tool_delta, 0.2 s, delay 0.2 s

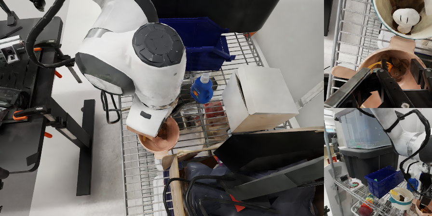R -14 550 239, -3 99 11, 93 -1 36, 41. Camera 611, 0 89 45, 100 0 0

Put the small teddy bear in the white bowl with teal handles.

R502488513501498503501
